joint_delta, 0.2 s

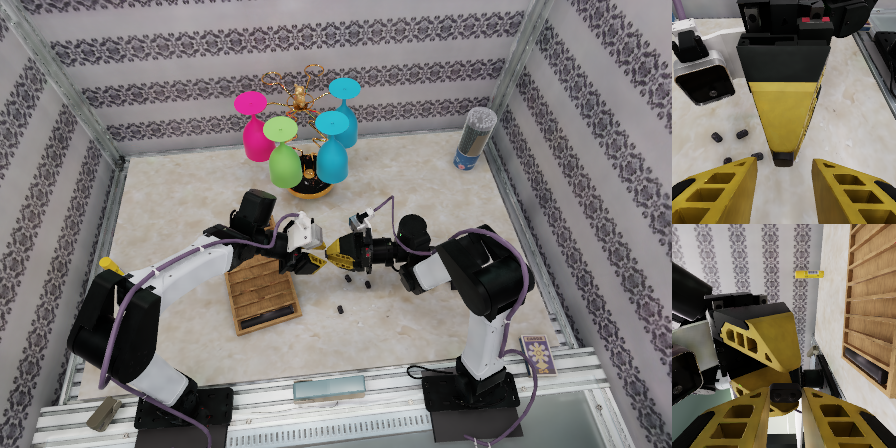R joints 22 109 35 73 -68 90, 279 -20 155, 0 100 -1, -3 -2 -100, 18. L joints -27 94 58 -13 48 40, 278 2 155, 1 -86 -51, -100 -2 1, 33. Camera -127 -14 933, 53 -2 -85, -5 -100 0

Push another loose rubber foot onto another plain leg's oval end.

R500500500500500500494 L500500500500500500497
